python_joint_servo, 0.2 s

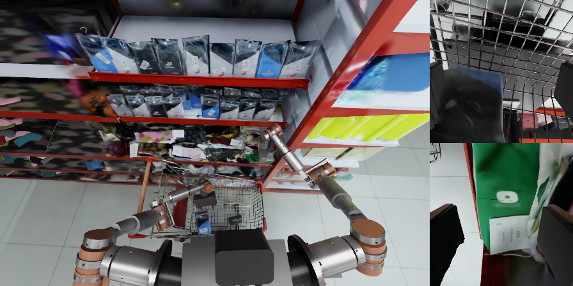R joints -45 75 61 -70 23 105 -54, 546 -264 394, 8 -15 -99, 99 -8 9, 50. L joints -112 -103 146 -41 -39 73 -62, 271 98 136, -42 -8 -90, 17 -99 1, 71. Camera 25 55 1538, 48 -2 -88, -4 -100 0
right.servo_j([-0.786, 1.314, 1.070, -1.223, 0.395, 1.838, -0.936])
right.gripper.move(0.050)
left.servo_j([-1.962, -1.793, 2.542, -0.721, -0.685, 1.269, -1.084])
left.gripper.move(0.071)

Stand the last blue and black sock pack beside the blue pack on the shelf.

left.servo_j([-1.953, -1.783, 2.553, -0.753, -0.692, 1.281, -1.026])
left.gripper.move(0.072)
